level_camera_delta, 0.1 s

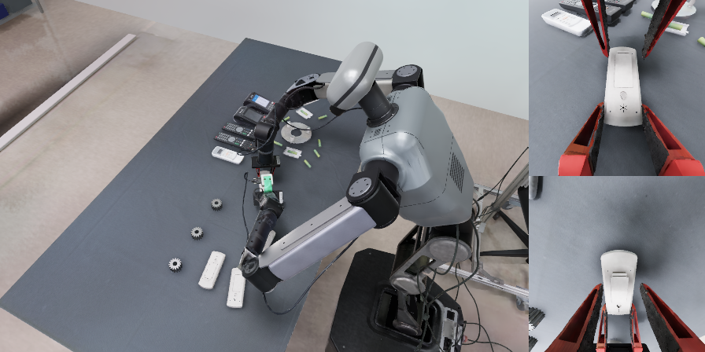R 7 1119 952, 0 100 0, 100 0 9, 45. L 12 1153 879, -7 64 76, 100 0 9, 49. Camera 1167, 0 76 64, 100 0 0

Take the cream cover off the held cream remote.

R500503498500500500501 L500500500500500500457
